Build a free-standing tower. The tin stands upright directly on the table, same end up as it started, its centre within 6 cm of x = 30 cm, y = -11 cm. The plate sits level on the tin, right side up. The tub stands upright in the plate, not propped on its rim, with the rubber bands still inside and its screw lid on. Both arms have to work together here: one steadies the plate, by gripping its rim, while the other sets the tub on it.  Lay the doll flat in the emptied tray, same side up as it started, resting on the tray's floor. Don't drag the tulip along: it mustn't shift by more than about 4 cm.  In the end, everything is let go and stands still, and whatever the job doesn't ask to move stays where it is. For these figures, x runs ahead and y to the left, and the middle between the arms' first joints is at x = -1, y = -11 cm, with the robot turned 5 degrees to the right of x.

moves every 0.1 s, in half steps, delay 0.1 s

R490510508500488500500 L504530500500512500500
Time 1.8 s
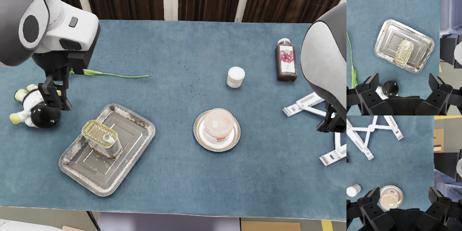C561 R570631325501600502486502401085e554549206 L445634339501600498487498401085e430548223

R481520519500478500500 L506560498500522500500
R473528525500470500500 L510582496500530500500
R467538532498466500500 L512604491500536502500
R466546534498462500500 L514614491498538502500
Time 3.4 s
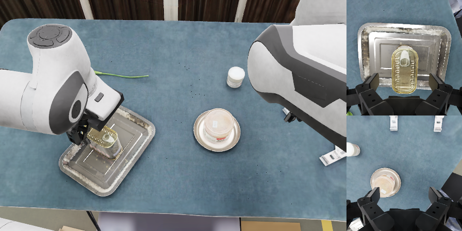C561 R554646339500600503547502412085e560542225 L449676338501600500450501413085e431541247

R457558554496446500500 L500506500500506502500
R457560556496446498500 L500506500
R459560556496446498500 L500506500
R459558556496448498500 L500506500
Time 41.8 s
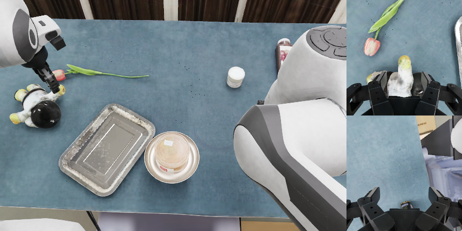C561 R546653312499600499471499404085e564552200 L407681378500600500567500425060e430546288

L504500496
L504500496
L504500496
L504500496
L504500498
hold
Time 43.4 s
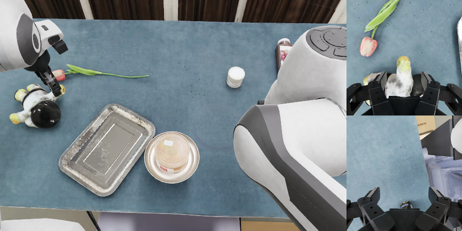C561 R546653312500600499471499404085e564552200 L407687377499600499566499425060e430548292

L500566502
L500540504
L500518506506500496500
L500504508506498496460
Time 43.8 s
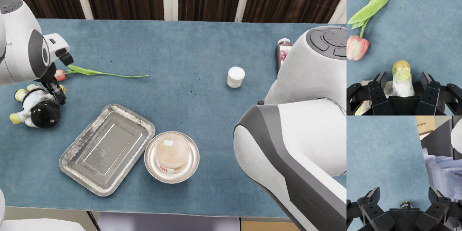C561 R546653312500600499471499404085e564552200 L407696376498600497566499425060e429551299

L498498510506498496460
L498498508506498496460
L498498508506498496460
L498498506504498496471
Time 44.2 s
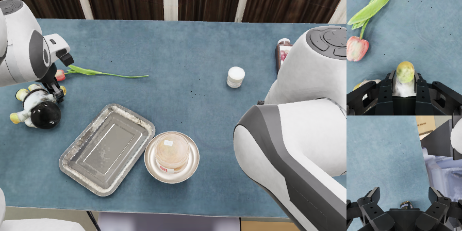C561 R546653312500600499471499404085e564552200 L407696377499600498566500425026e429552299

L500500504504500498477
L500500502502500498477
L502500502502500500477
hold
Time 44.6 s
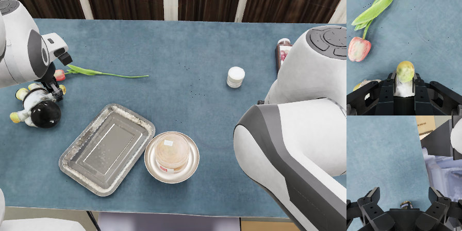C561 R546653312500600499471499404085e564552200 L407696378500600500566500425023e429552299

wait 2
L502502496
L500468496
L500434496
L500418494498484500490
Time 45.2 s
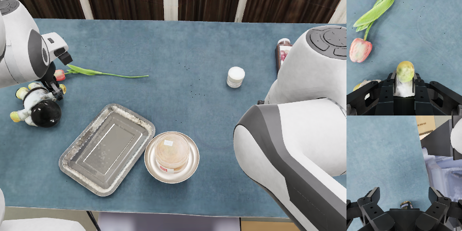C561 R546653312500600499471499404085e564552200 L407696378500600501566500425023e429551298

L500406492498470500490
L501412488498456500490
L503422484496450502490
L509438478494448502490
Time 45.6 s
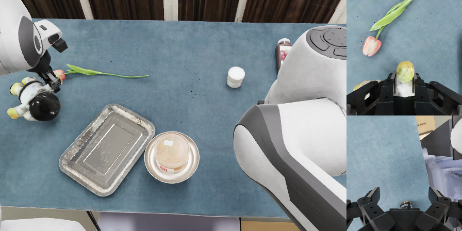C561 R546653312500600499471499404085e564552200 L408686379502600502576500436023e429548292

L513450471494448504490
L516460465494448504490
L520466459494446504490
L524472451494446504490
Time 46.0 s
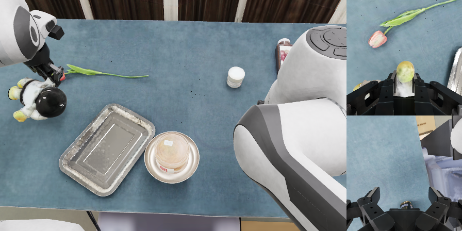C561 R546653312500600499471499404085e564552200 L410680379503600502591498459022e430546287

L527476445494446506490
L531480440494448506490
L535484438496448504490
L535486440496448504490
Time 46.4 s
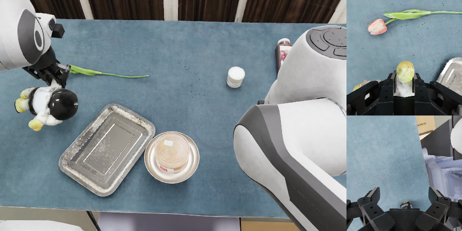C561 R546653312500600499471499404085e564552200 L415679374502600501599498486022e431544283

L535486442498446504490
L535486444498446506490
L537486446500448506490
L539488446500448506490
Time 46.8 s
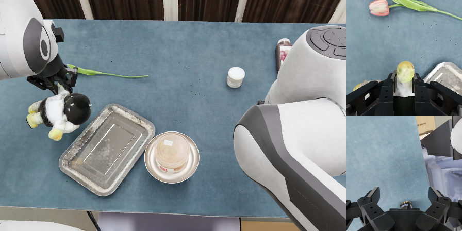C561 R546653312500600499471499404085e564552200 L421679368503600499599498515022e432543278

L539488446500448506490
L539488446500448506490
L539488446500448506490
L538488448500448506490
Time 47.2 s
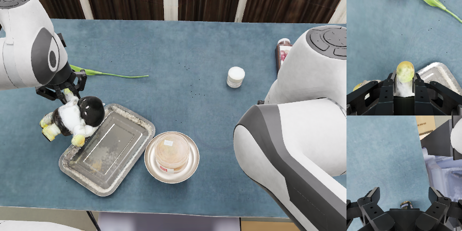C561 R546653312500600499471499404085e564552200 L427679362502600499591498541022e433542273

L538488448500448506490
L536490450500446506490
L532494452502446506490
L528498457502448506490
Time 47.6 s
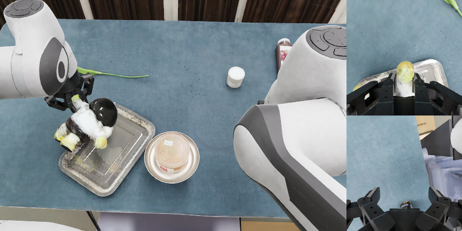C561 R546653312500600499471499404085e564552200 L433680357502600499576499565022e434541269

L524504459502448506490
L518514465500462504490
L513522471500476504490
L507524478500486504490
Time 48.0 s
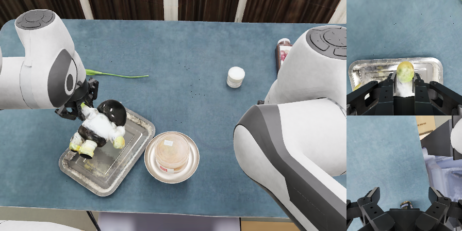C561 R546653312500600499471499404085e564552200 L437682352502600500559499581022e435541267

L505526482500490504490
L505526486500494504490
L506526490
L506526492
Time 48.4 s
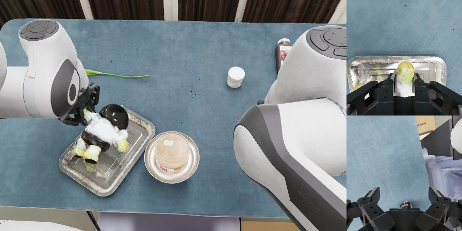C561 R546653312500600499471499404085e564552200 L438685350501600501555499583022e435541268

L506526492498496502490
L506526492498496502490
L504522494
L504516494
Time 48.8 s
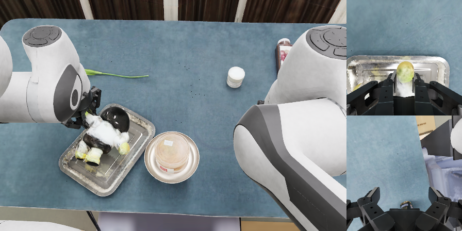C561 R546653312500600499471499404085e564552200 L439688350501600501555499584022e435541270

L506510496
L506506496
L506504496
L504504496
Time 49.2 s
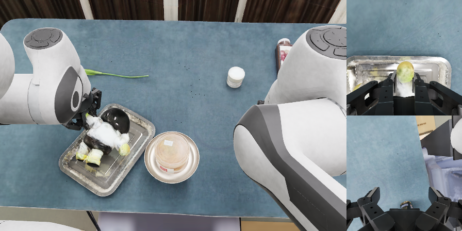C561 R546653312500600499471499404085e564552200 L439689349501600501555499584022e435541272

L504504496
L504504496
L502504498
hold
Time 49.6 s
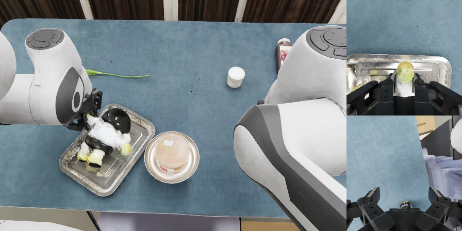C561 R546653312500600499471499404085e564552200 L439689349501600500553499585022e435541272

hold
L496500502
L496498502
L496498502
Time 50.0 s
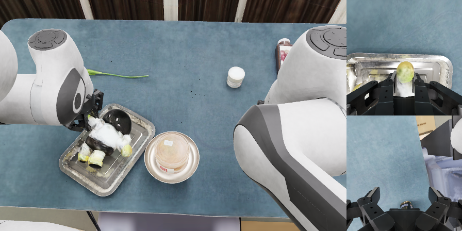C561 R546653312500600499471499404085e564552200 L440689349500600500554500584022e436541272

L496498502
hold
hold
hold
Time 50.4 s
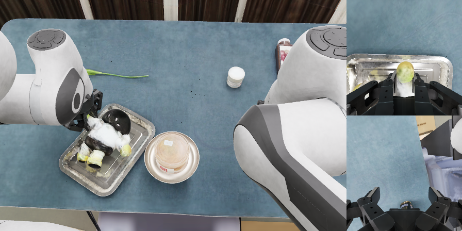C561 R546653312500600499471499404085e564552200 L439689349500600500554500584022e435541272

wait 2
L500510504500498500490
L498522506500494498490
L496532506500494498490
L498540504500492498490
L500540504498494498490
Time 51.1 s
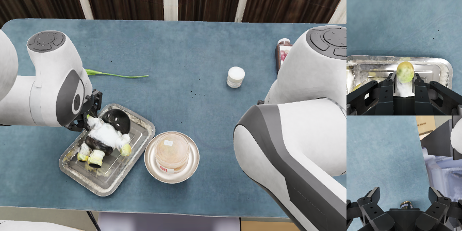C561 R546653312500600499471499404085e564552200 L439691349500600501553499585022e435542274

L502536502498494498490
L502524498
L502512496
L504506498500496498533
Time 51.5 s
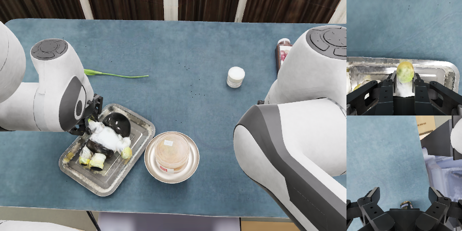C561 R546653312500600499471499404085e564552200 L438695349500600501552499586022e436543279

L504504496500496496533
L504504496500496496533
L504504496498496496523
L504504496498498498512
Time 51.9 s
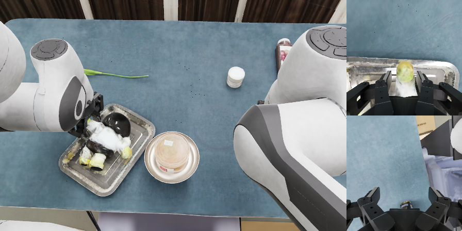C561 R546653312500600499471499404085e564552200 L438695349500600501552499586049e436543279

L504504496
L504504496
L504504496
L504504496
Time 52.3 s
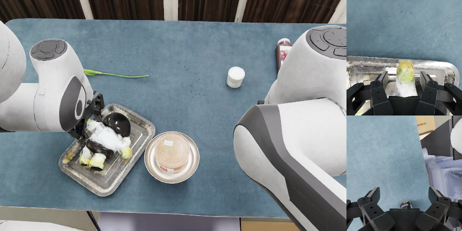C561 R546653312500600499471499404085e564552200 L438696349501600501550499586055e436543280

hold
hold
hold
L500480502
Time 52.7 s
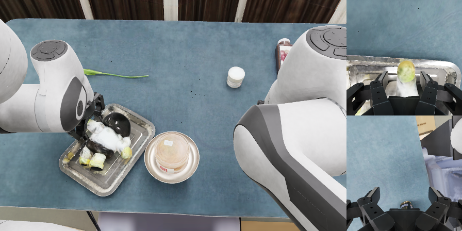C561 R546653312500600499471499404085e564552200 L439696348501600500550499586055e436543280

L500460502
L500422502
L500384502
L498350504
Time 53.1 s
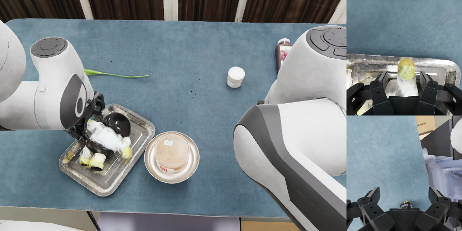C561 R546653312500600499471499404085e564552200 L439694348501600498551501586055e436542276

L496330500506498500500
L494368496506498500500
L492414492506498502500
L491458488
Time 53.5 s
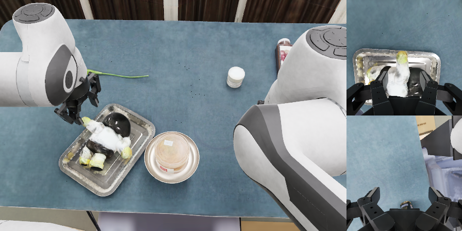C561 R546653312500600499471499404085e564552200 L440674350502600499551499586055e435540259

L489488488
L489500486
L489500488
L490498490
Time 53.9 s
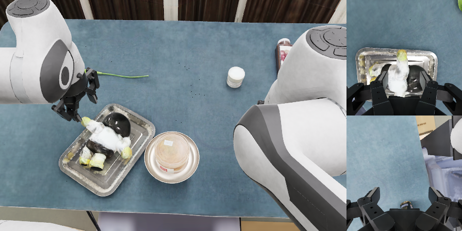C561 R546653312500600499471499404085e564552200 L440672349503600500551499586055e434540254

L490494494
L490492498
L492492498
L494492498
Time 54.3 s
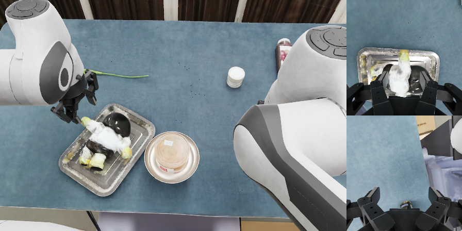C561 R546653312500600499471499404085e564552200 L439672349502600500550499586055e434540254

L496494498
L496496498
hold
hold
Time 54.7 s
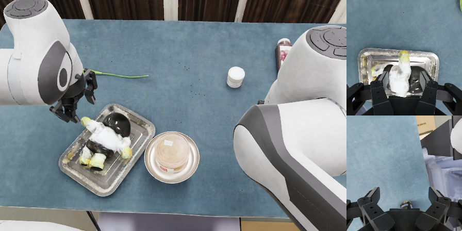C561 R546653312500600499471499404085e564552200 L439671349502600500550499587055e435540253

hold
hold
hold
hold
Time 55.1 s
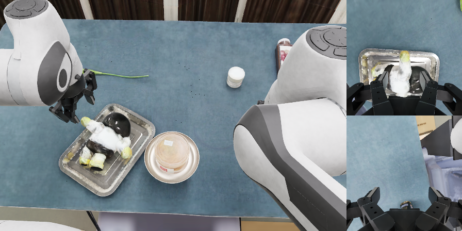C561 R546653312500600499471499404085e564552200 L439671349501600500550499586055e435540252

hold
hold
hold
hold
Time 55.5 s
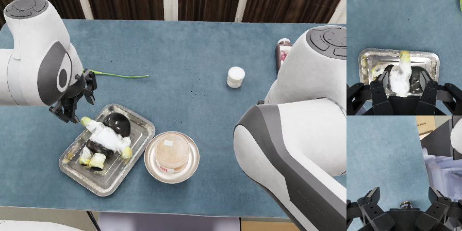C561 R546653312500600499471499404085e564552200 L439671349501600500550499586055e435540252

hold
hold
hold
hold
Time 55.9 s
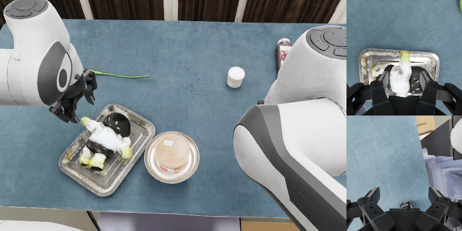C561 R546653312500600499471499404085e564552200 L439671349501600500550499586055e435540252

hold
hold
hold
hold
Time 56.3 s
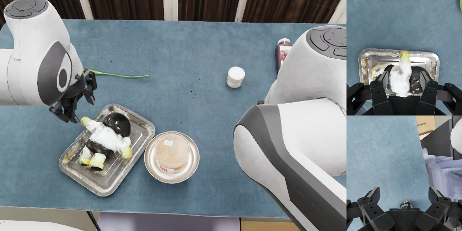C561 R546653312500600499471499404085e564552200 L439671349501600500550499586055e435540252

done
